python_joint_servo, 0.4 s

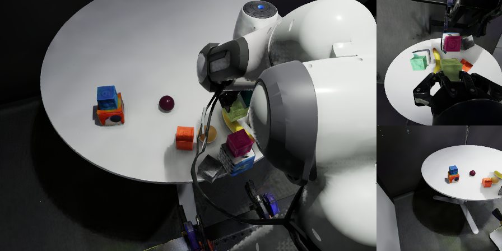R joints 4 -3 -20 -146 1 144 -23, 440 -123 193, 2 2 -100, -10 100 1, 45. Camera -75 213 1025, 50 -19 -84, -35 -94 0
arm.servo_j([0.074, -0.057, -0.357, -2.548, 0.022, 2.522, -0.400])
arm.gripper.move(0.045)

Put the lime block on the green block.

arm.servo_j([-0.035, 0.121, -0.454, -2.339, 0.113, 2.446, -0.783])
arm.gripper.move(0.005)
